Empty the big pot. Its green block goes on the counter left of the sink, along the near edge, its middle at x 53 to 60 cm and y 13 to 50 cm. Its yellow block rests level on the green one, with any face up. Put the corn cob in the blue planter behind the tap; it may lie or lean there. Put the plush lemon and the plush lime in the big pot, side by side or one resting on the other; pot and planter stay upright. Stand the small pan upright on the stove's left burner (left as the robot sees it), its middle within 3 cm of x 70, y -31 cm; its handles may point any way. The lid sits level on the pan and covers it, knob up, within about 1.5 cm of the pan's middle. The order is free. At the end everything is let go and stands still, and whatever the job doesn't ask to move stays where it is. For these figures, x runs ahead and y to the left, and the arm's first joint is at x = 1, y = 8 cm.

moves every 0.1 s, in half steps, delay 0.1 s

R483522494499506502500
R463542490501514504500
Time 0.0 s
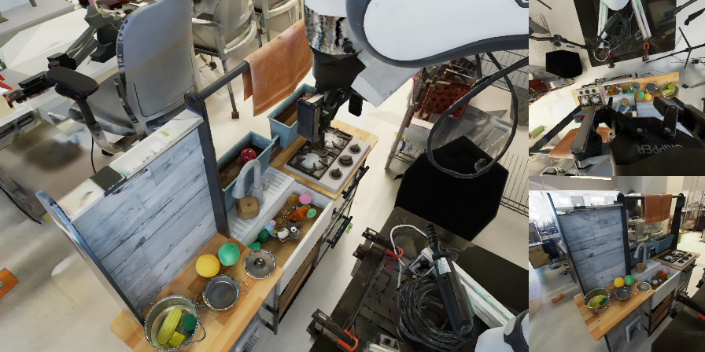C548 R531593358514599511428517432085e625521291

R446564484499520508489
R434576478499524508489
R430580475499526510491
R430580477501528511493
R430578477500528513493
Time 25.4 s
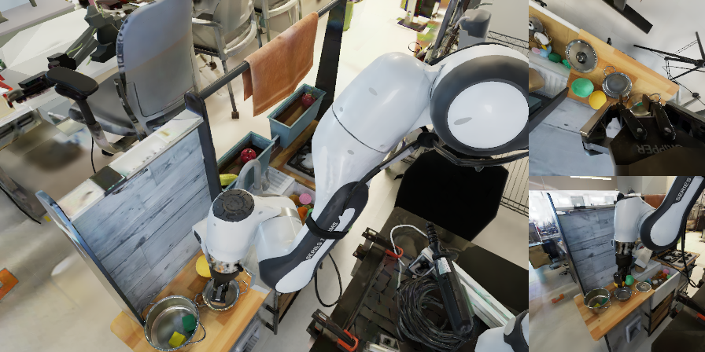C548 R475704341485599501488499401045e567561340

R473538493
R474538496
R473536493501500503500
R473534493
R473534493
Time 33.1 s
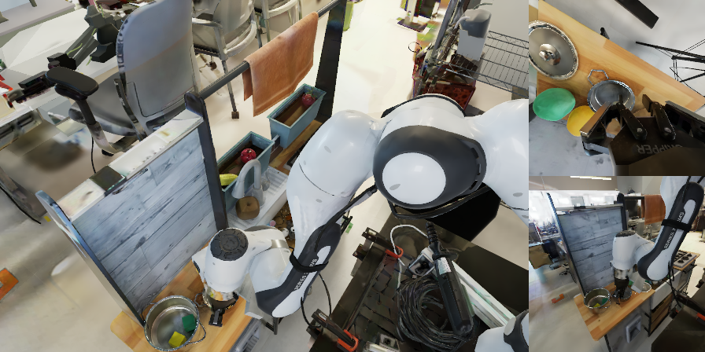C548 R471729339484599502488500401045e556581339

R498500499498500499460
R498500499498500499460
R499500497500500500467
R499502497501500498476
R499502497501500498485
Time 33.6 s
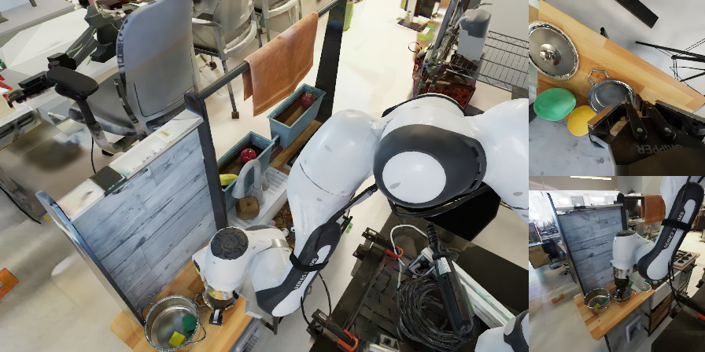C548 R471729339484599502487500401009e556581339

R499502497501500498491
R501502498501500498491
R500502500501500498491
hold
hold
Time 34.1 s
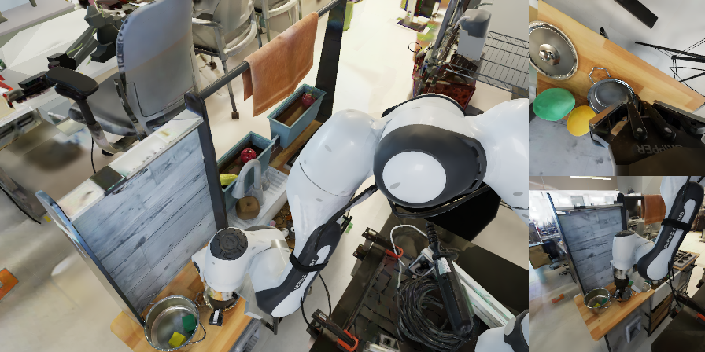C548 R471729339484599502487500401008e556580339

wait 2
R504476499
R509450499
R514408502
R523374508
R547386530
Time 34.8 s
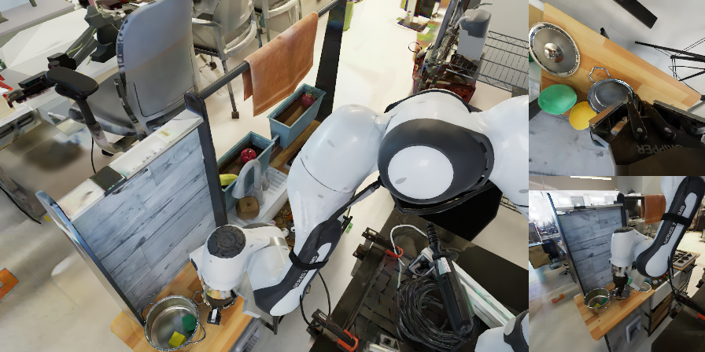C548 R470724338485599502487500401008e558577339

R570412550
R589444563
R575472546
R570484544
R563486544
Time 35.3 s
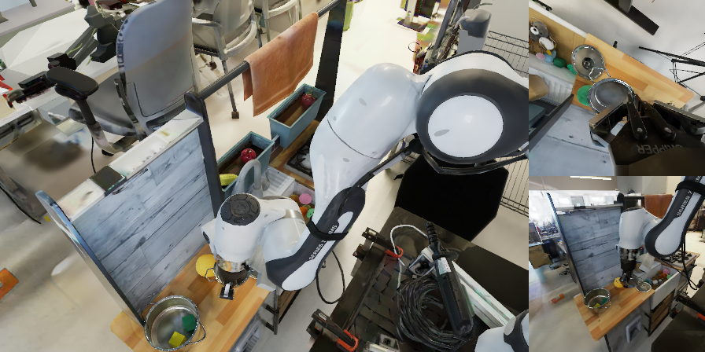C548 R480711348487599504487502401008e566565342

R565486551496498505491
R551484542496498505491
R553482549498498506491
R551482555498498506491
R555482562497498508491
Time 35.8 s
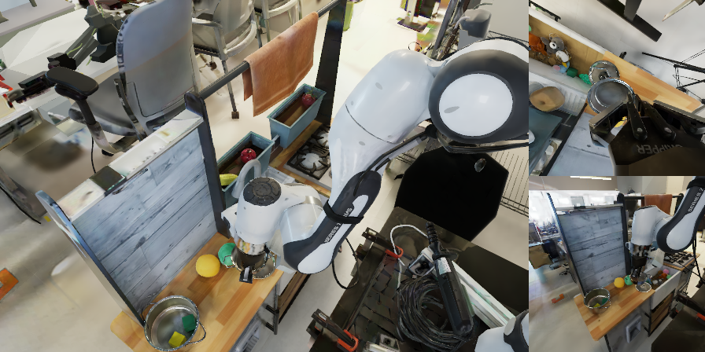C548 R490711358488599503487501401008e573562347

R543482550497498508491
R543484554497498508491
R542484558497498508491
R543482567498500506491
R533482553498500506491
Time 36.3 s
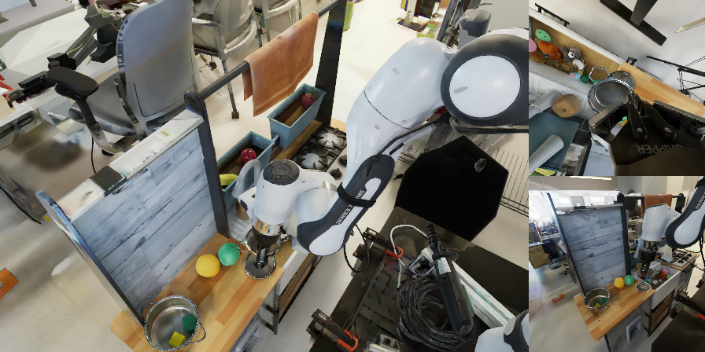C548 R500711370488599502487501401008e579561352

R534484557498500506491
R534484562498498506491
R539484572
R531486559
R531488565
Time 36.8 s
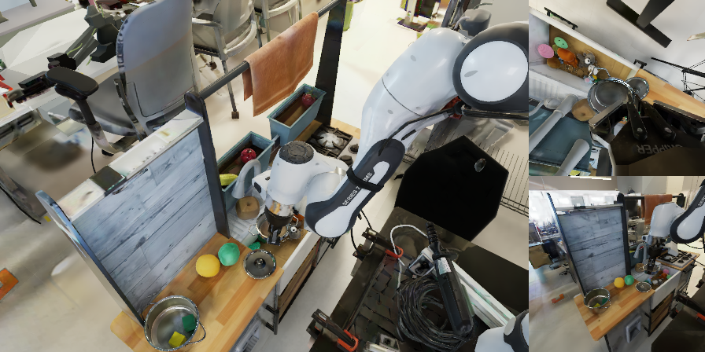C548 R507710383486599502487500401008e587561357

R527490570
R528490581
R520492568
R518496573
R519500576
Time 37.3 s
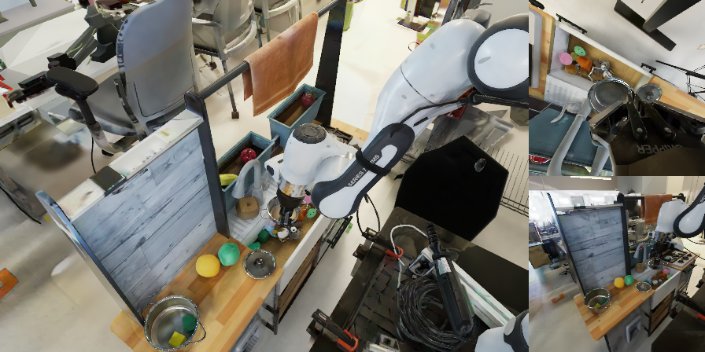C548 R515708396487599502487501401008e595561361

R520502587
R512504573498500506491
R512504578500500506491
R514506580500500506491
R517504590498500506491
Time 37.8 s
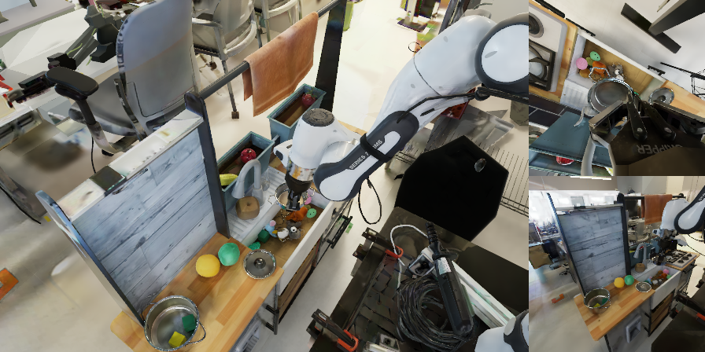C548 R521707408487599502488501401008e600563364

R511504575498500506491
R513504582497500508491
R514506585499500508491
R517504594500500506491
R512506580500500506491
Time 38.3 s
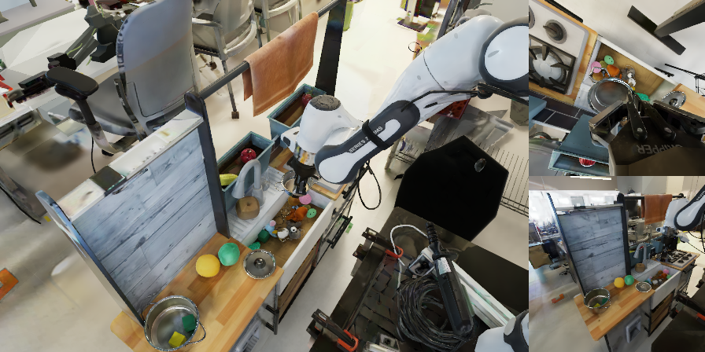C548 R526707421487599502488501401008e604567367

R513506582500500506491
R514506587498500506491
R519504597498500506491
R513506582500500506491
R515506587499500508491
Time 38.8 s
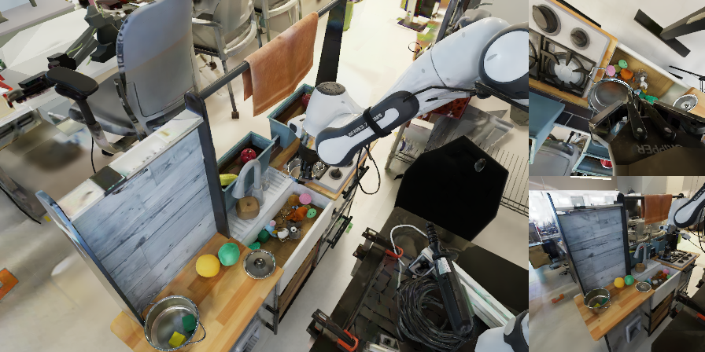C548 R532706436487599502488500401008e608572371

R517508590500500506491
R520508599500502506491
R514508585500502506491
R515508587500502506491
R518510592500500506491
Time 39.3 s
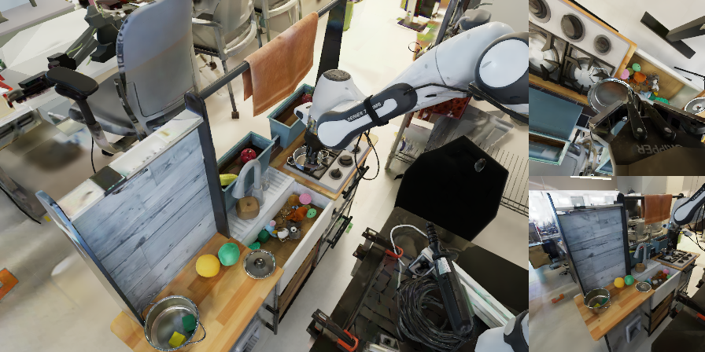C548 R537706448487599502488500401008e610577373

R523508602500500506491
R518510586502502507491
R517526583501502509491
R513540574502502507491
R511544569500502506491
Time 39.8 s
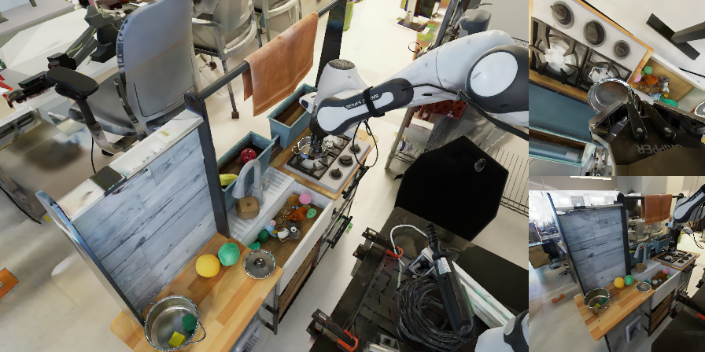C548 R541706460487599502488500401008e610584375

R507552555500502506491
R499552540502502507491
R494548530503500505491
R494542523
R494534523
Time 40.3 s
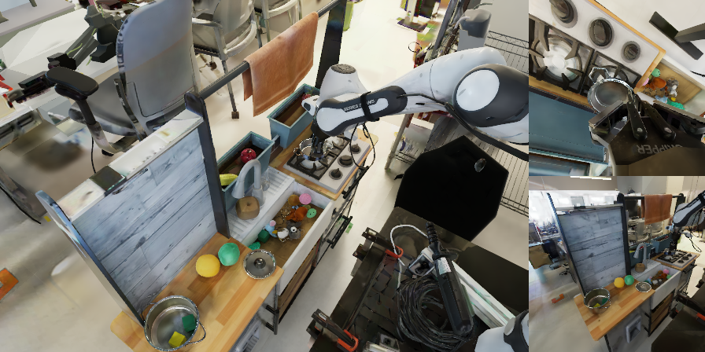C548 R543713465486599500488498401008e610593376

R498526525
R501524523
R503526524
R503528522
R503526522
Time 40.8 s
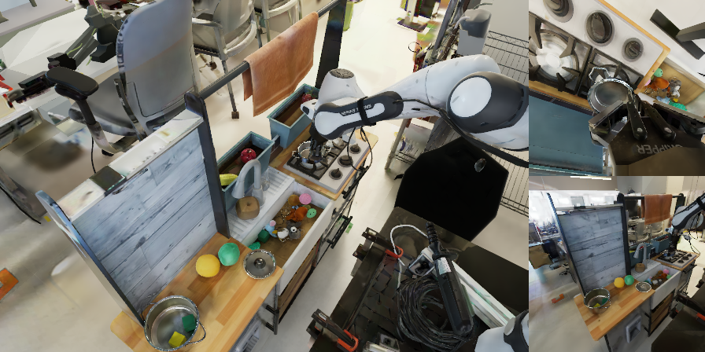C548 R542717465485599500488498401008e609597377

R503522522
R503516522
R503512522
R505510523
R506510521
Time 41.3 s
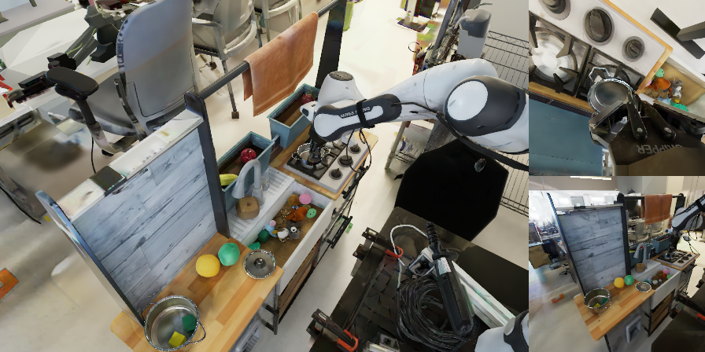C548 R542718465485599500488498401008e608599377

R504510518
R502508513
R499506508
R496502505
hold
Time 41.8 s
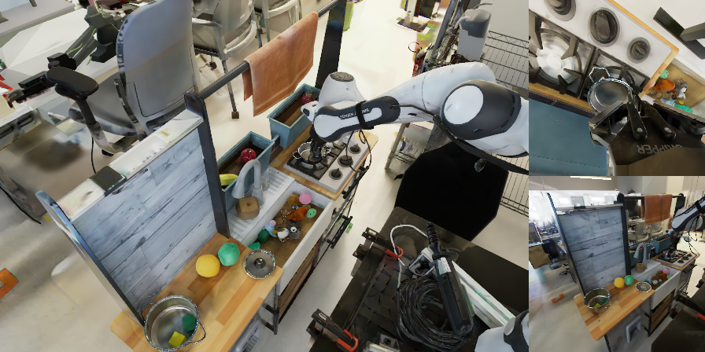C548 R543720468485599502488500401008e608601377

hold
hold
hold
hold
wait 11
R503498497500500500523
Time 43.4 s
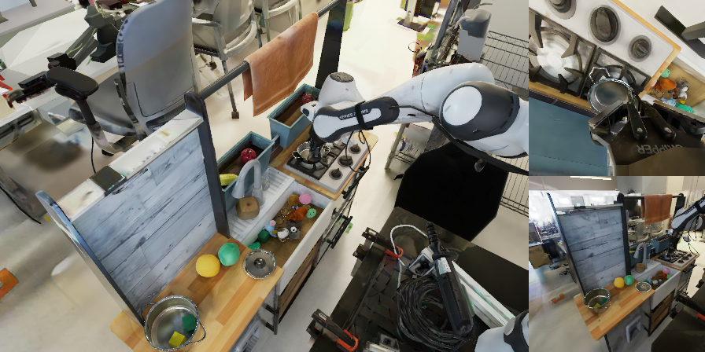C548 R542720468484599502488500401008e607601377

R503498499500500500523
R503498497500500500523
R503498497500500500514
R501498496500500500506
R501498496
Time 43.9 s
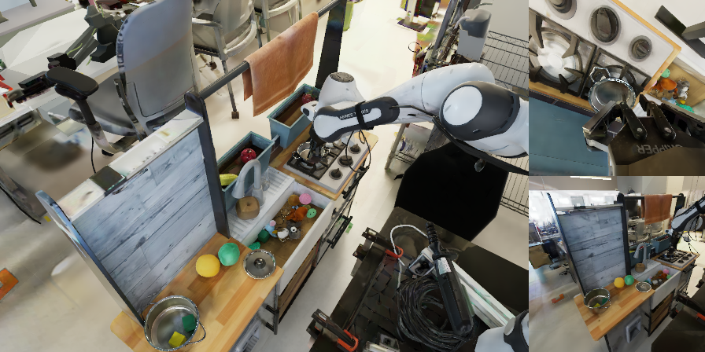C548 R542720468484599502488500401032e608601377

hold
hold
hold
hold
hold
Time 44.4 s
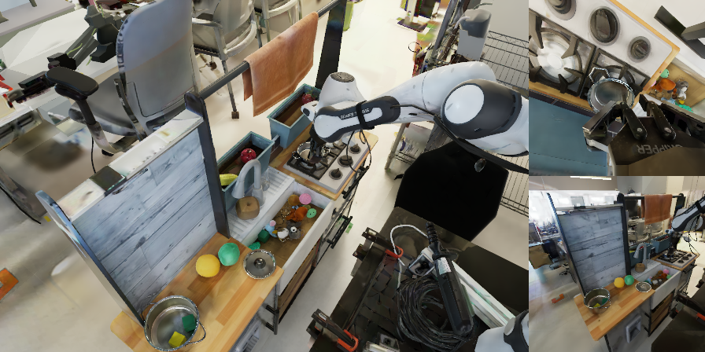C548 R543719468484599502488500401032e608600377

hold
R501478496
R504456493
R503428491
R502408486
R488418458498510499500
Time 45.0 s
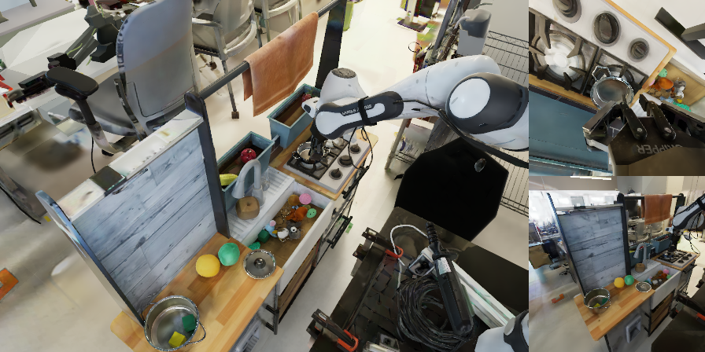C548 R543713468484599503489502401032e609594376

R473438430496516501500
R462460412496520501500
R457480400497522501505
R458490398499524502505
R459496400500524500500
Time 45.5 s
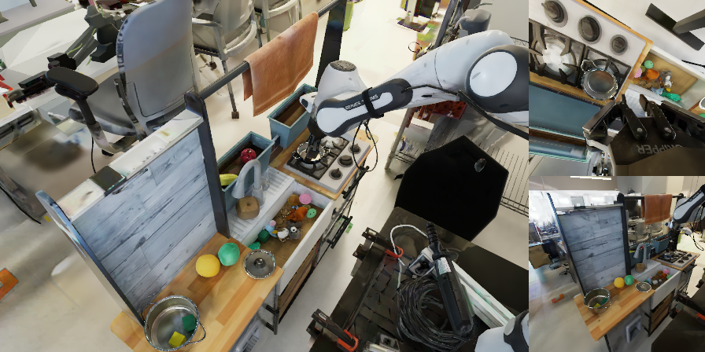C548 R537705456483598503479500402037e610581374

R461496403501524498500
R460492405501524496500
R457490408503524497500
R454488409503524497505
R454488409505524497505
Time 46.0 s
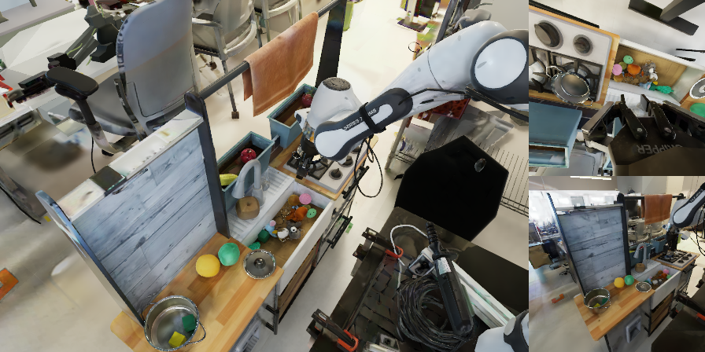C548 R530707438483598505464498407038e605572370

R452488410505522497500
R452490410505522497500
R450490410505522497500
R449490412505520497500
R447490411505520497500
